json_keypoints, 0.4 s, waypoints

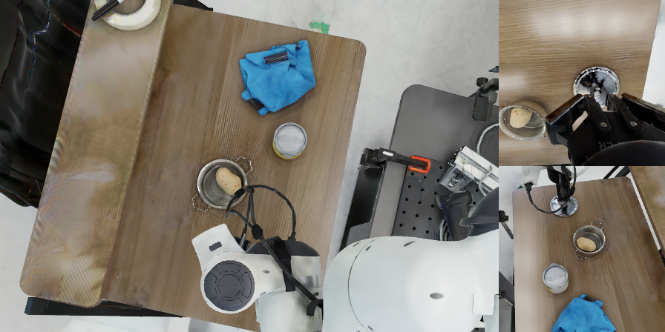R 562 185 23, 0 0 -100, -3 100 0, 17. Camera 551 118 1175, 4 -12 -99, -95 -30 0
{"arm": {"points": [561.8, 185.0, 143.0, 562.6, 166.5, 23.0, 561.4, 203.4, 23.0]}}

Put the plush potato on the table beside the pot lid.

{"arm": {"points": [562.3, 184.6, 143.6, 563.2, 151.8, 23.7, 561.1, 217.2, 23.6]}}
